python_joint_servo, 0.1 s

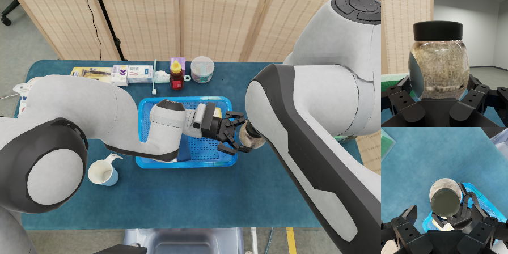R joints -3 -13 12 -129 2 116 91, 473 -172 315, 1 -1 -100, -79 62 -1, 85. L joints 12 42 -33 -116 -86 107 107, 475 -167 178, -17 -98 8, -98 17 3, 82. Camera 215 15 826, 39 2 -92, 10 -99 2
right.servo_j([-0.053, -0.231, 0.206, -2.247, 0.043, 2.027, 1.582])
right.gripper.move(0.085)
left.servo_j([0.209, 0.740, -0.577, -2.025, -1.494, 1.871, 1.864])
left.gripper.move(0.082)

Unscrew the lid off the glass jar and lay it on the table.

right.servo_j([-0.061, -0.203, 0.216, -2.218, 0.047, 2.018, 1.595])
left.servo_j([0.227, 0.740, -0.597, -2.022, -1.530, 1.842, 1.901])
left.gripper.move(0.042)
